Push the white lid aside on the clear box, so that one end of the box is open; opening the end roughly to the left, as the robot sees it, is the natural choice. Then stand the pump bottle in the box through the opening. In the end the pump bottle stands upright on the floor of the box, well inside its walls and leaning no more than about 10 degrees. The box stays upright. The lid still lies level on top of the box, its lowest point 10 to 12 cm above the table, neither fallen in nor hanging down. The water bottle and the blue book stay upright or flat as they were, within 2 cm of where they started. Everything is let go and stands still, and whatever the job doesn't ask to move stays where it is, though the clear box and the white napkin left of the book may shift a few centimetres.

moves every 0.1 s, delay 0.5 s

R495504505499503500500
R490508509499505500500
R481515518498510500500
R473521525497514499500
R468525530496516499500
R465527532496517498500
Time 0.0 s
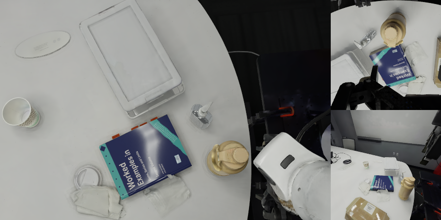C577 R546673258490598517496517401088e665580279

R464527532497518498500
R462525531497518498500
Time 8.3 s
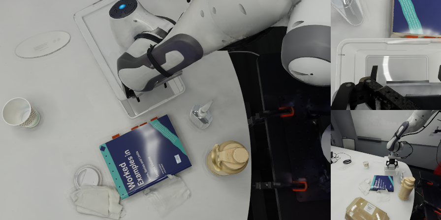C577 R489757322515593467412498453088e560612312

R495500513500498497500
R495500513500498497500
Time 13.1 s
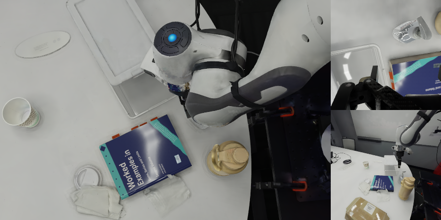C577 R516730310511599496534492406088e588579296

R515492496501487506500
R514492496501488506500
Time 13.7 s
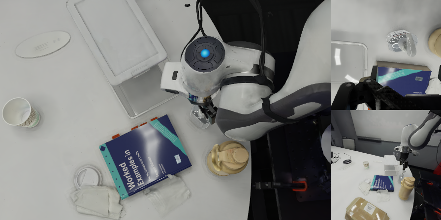C577 R524729306506600499557496418088e595575292

R506493499501497505500
R504493500500498504500
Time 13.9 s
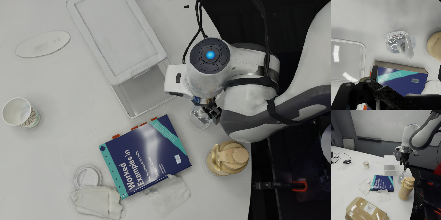C577 R525729305505600499560496420088e595575291

R504493500500498504500
R503493500500498504500
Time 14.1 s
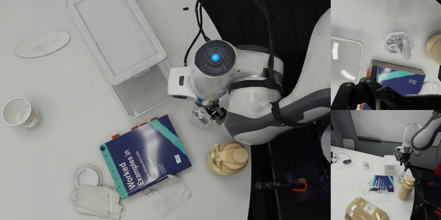C577 R527729304504600499563497423088e596574291

R504494500501498503500
R503495500
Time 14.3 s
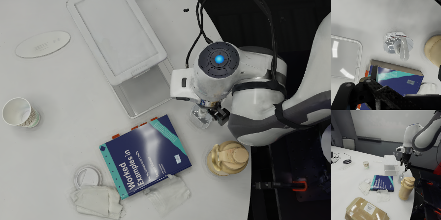C577 R527729304503600500564497423088e597574290

R502497500
hold
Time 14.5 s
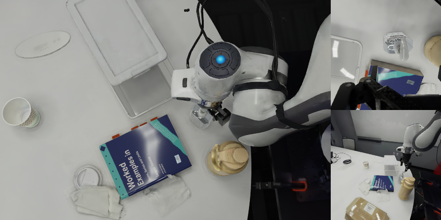C577 R527728304502600499564498423088e597574290

hold
R498502500
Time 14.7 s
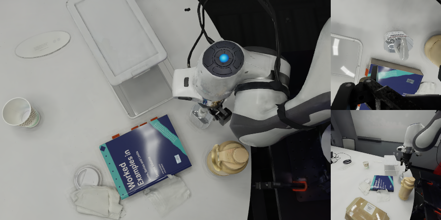C577 R528727304501600500565499424088e599573289

R498502500
R498502500
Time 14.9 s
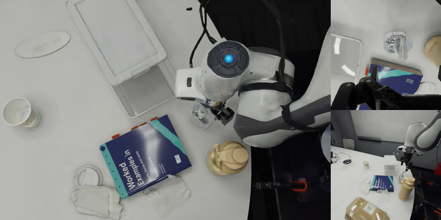C577 R528727304500600500565500424088e600573289

R498502500
R498502500
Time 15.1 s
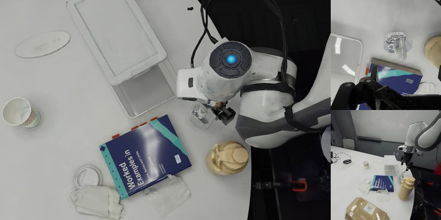C577 R528726304500600501566500424088e600573288

R498502500
R498502500
R499510500499498500500
R500517500499496500500
R501529501499492500500
R502538502500489500500
R502544503500492499500
R501547502500496499500
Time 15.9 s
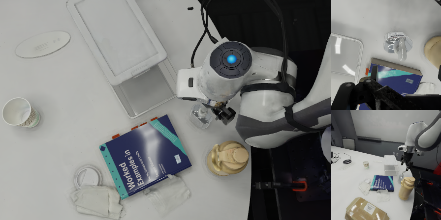C577 R528727304500600500566500425088e600573289

R499546500500499499491
R497544499500500499491
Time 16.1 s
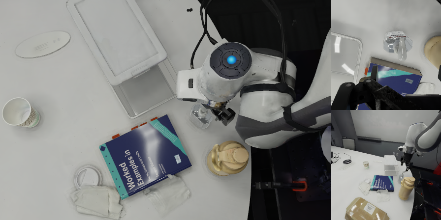C577 R528729304499600500568500426088e598574290

R496537499500500499490
R496531499
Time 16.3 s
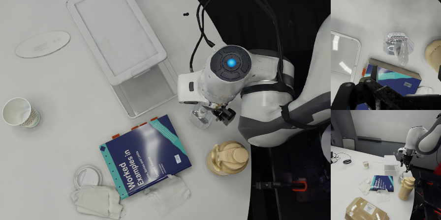C577 R529736305499600500572501431088e592577295

R496523500501500500494
R496517501
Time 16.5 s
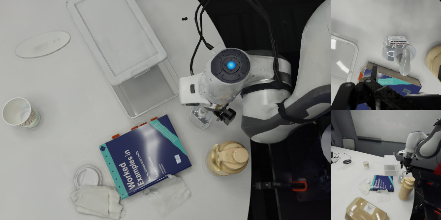C577 R530741305499600500573500432086e588579297

R497512501502501500493
R498509501
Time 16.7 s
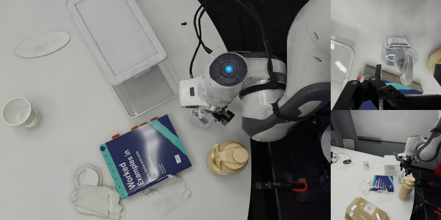C577 R530746304500600499573499432078e583583299

R498505501501501500486
R499503501501500500489
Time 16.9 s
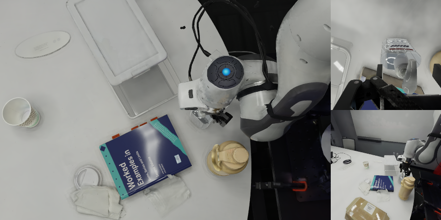C577 R530751304500600499573499432074e578586301

R499502501501500500491
R499502501
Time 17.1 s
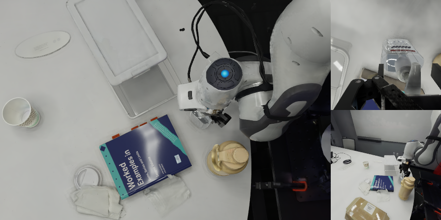C577 R529752304500600499573499432071e577587301

R500502501
hold
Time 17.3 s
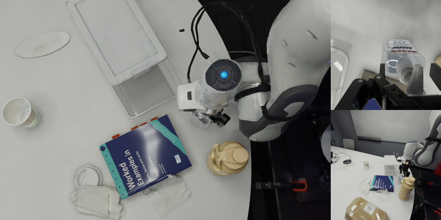C577 R529753304500600499573500432066e576588300

hold
hold
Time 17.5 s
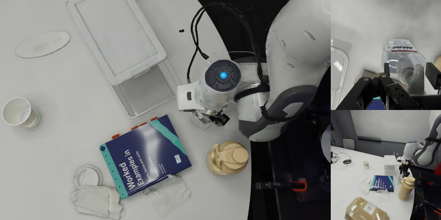C577 R529753304500600499573500432057e576588300

hold
hold
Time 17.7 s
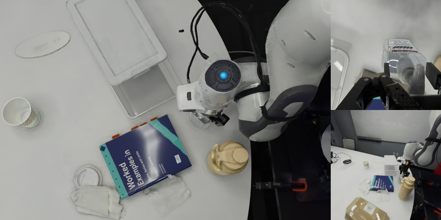C577 R529753304500600499573500432057e576588300

R500499500500500500460
R500499500500500500460
